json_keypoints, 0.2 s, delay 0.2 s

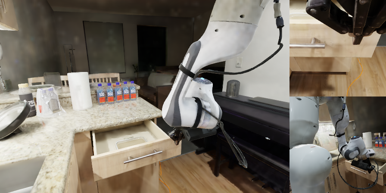R 488 20 -32, 39 -3 -92, -7 -100 0, 0. Camera 9 418 356, 87 -42 -25, -44 -90 -3
{"arm": {"points": [441.5, 22.7, 79.1, 488.7, 29.6, -31.5, 487.2, 9.6, -31.5]}}

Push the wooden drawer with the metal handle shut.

{"arm": {"points": [447.4, 18.0, 27.3, 498.6, 23.6, -81.6, 496.8, 3.4, -81.5]}}
